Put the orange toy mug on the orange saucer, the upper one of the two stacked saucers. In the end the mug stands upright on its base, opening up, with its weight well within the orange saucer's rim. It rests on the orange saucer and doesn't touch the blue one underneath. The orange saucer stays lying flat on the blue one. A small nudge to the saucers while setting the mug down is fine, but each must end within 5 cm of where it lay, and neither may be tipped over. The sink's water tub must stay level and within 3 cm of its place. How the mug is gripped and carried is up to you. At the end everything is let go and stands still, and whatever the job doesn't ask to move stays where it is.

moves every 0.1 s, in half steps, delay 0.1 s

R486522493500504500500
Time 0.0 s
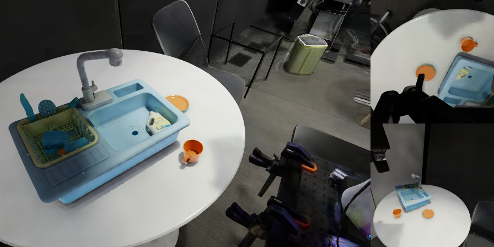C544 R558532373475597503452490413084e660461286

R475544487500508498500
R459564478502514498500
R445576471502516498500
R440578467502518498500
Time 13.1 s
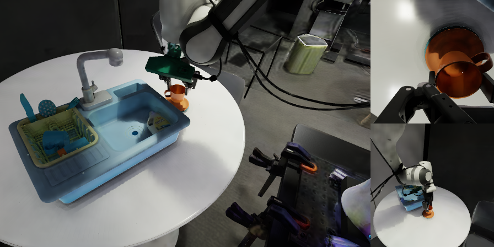C544 R504611412507598520406500533058e577475349

R498520500
R496524500
R494524502
R494524504
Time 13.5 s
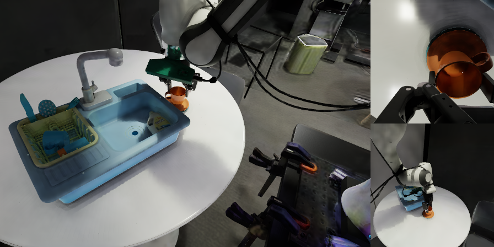C544 R505614412508598519406501533058e576476350

R494522506
R494522506
R492518506
R490514505
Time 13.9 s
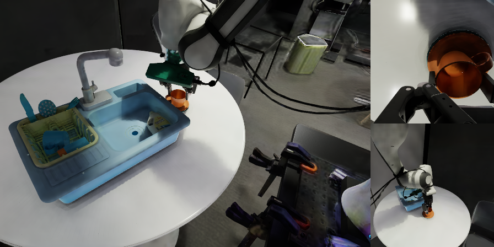C544 R505617412509598519406502533058e575477351

R490510505
R490506505
R490504505
R492504504
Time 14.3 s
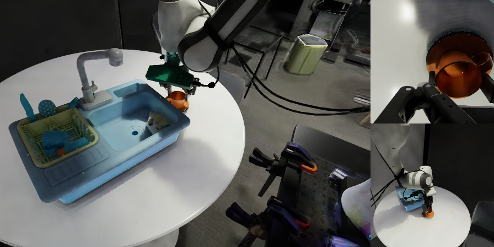C544 R505618412509598518406502533058e575478351

R492504504
R494504502
hold
hold
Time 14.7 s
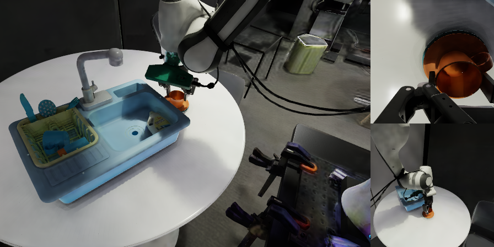C544 R504618413507598519406500533058e574478351

hold
hold
R504502498
R504502498
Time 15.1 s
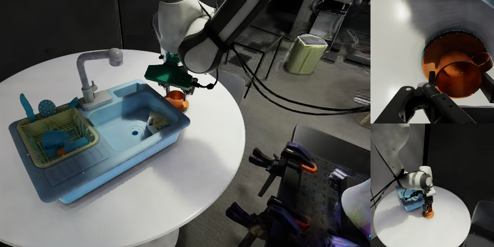C544 R503618413507598520406500533058e574478351

R504502498
R504502498
R504502498
R504502498
R504502498498500500514
R504502498498500500514
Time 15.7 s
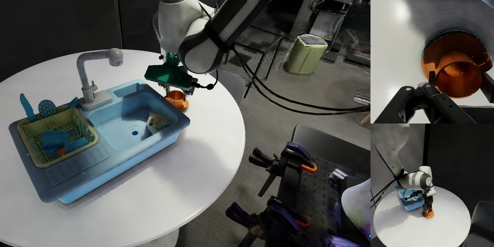C544 R503618413507598520406500533058e574479351

R504502498498500500514
R502500500500500500508
R498494504
R496490506
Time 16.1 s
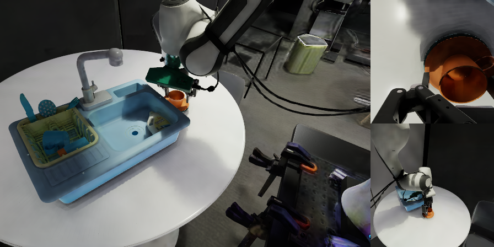C544 R504619412507598520406500533071e574479351

R496490504
R498490504
R498490504
R498490502
R500492502
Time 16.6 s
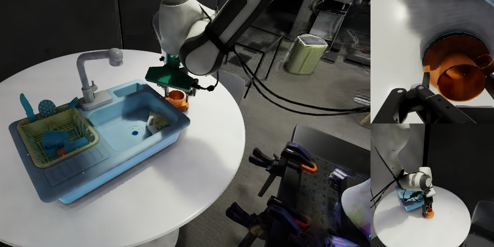C544 R504619413506598520406499533071e574479351

R500474496500502498512
R501456490498502498512
R499420480498502498510
R498392470
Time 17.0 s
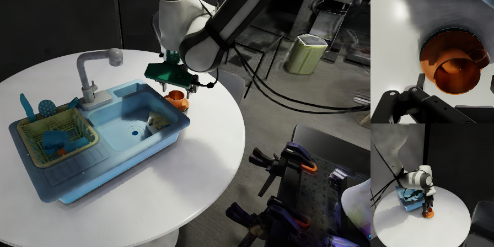C544 R503614414506597522406498533083e576476350

R500386460
R504392456494500498500
R510430460492498496500
R514466467492498496500
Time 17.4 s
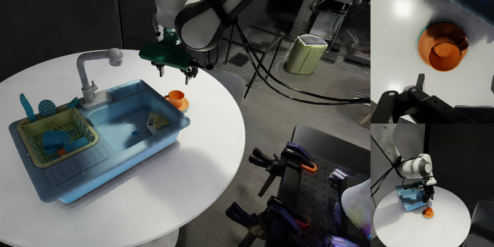C544 R500599412506597523406498534083e579470345

R516494471492498496500
R513508475492498498500
R509512476492498498500
R507508480492498498500
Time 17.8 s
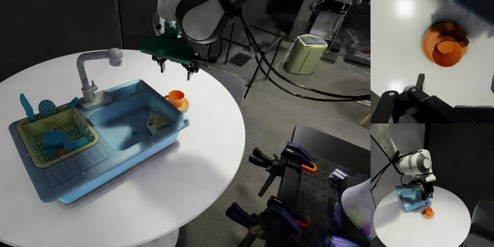C544 R502596411507597523406499534083e581467343

R503504484494498500500
R503500488
R500498492
R502496496
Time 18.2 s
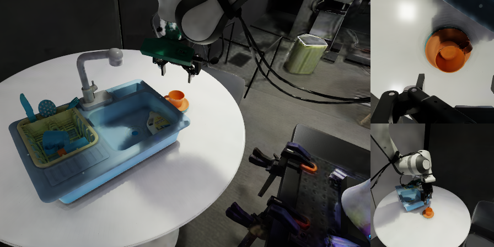C544 R502597408507598520406500533083e581467343

hold
hold
hold
hold
